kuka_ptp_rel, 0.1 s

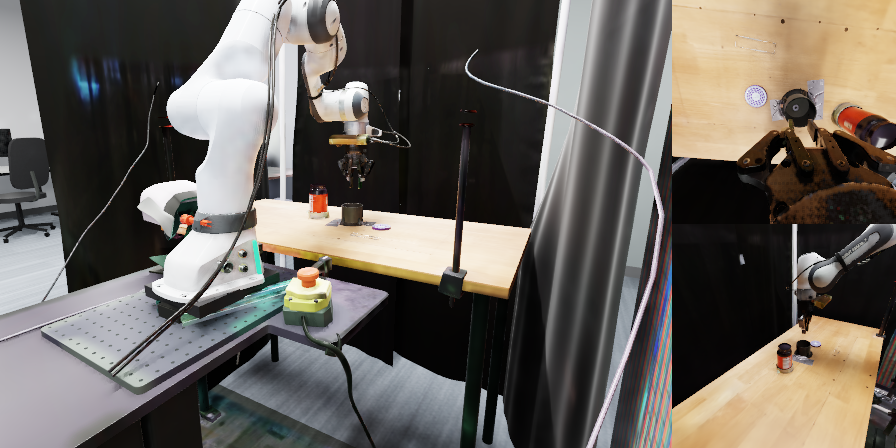R joints 0 33 10 -95 -8 128 4, 669 102 144, -2 -1 -100, -16 99 -1, 26. Camera -517 -625 339, 80 55 -24, 57 -82 0

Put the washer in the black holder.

PTP_REL {A1 0.00, A2 0.00, A3 -0.02, A4 -0.03, A5 0.01, A6 0.06, A7 -0.01}
GRIP(26.6)
